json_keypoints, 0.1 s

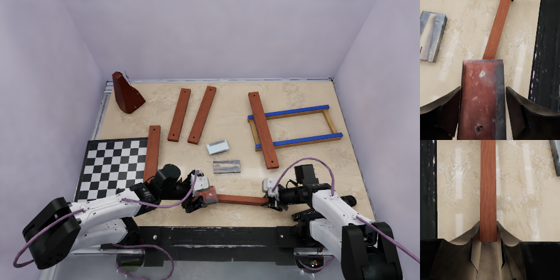R 123 -171 27, 9 84 -54, 100 -9 3, 20. L 135 50 71, 16 -83 -53, -98 -20 2, 62. Camera -159 -1 963, 51 2 -86, 0 -100 -3
{"right": {"points": [112.2, -271.7, 91.7, 103.0, -169.7, 26.1, 142.7, -173.3, 27.1]}, "left": {"points": [115.7, 149.7, 135.4, 94.5, 41.8, 72.1, 175.2, 58.2, 70.8]}}

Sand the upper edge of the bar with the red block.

{"right": {"points": [112.2, -271.7, 91.7, 112.9, -170.6, 26.3, 132.8, -172.4, 26.8]}, "left": {"points": [116.4, 148.1, 140.3, 119.5, 41.2, 82.0, 160.1, 50.2, 82.5]}}
